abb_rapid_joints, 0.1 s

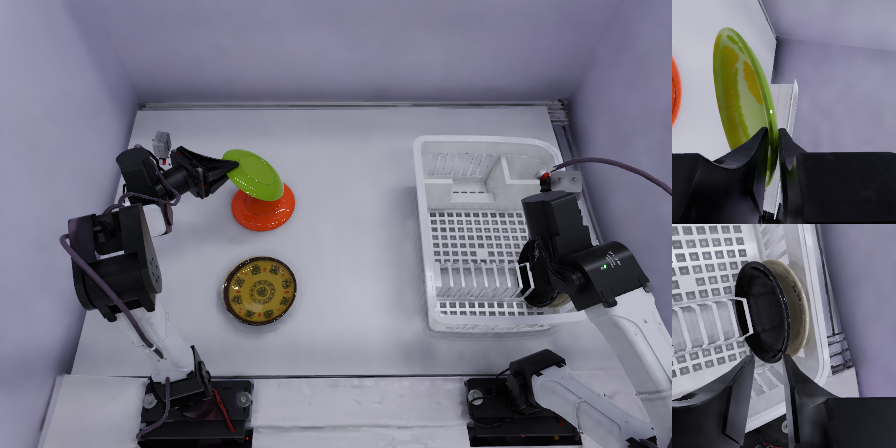R joints 19 49 58 -63 36 11, 202 -331 235, 64 -39 -66, -20 -92 35, 26. L joints 15 106 52 34 57 -74, 442 261 166, 72 -67 -19, 15 -12 98, 6. Camera -161 48 968, 50 -1 -87, -1 -100 0
T_ROB_R: MoveAbsJ [19.3,48.7,57.8,-62.5,35.9,11.4], vmax, fine, tool0;
T_ROB_R: g_MoveTo 25.5;
T_ROB_L: MoveAbsJ [15.3,106.1,52.1,34.3,56.8,-74.1], vmax, fine, tool0;
T_ROB_L: g_MoveTo 6.5;

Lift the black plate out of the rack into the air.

T_ROB_R: MoveAbsJ [10.8,49.8,55.4,-59.7,31.3,4.4], vmax, fine, tool0;
T_ROB_R: g_MoveTo 25.0;
T_ROB_L: MoveAbsJ [16.3,109.0,47.7,48.8,57.9,-77.2], vmax, fine, tool0;
T_ROB_L: g_MoveTo 0.0;
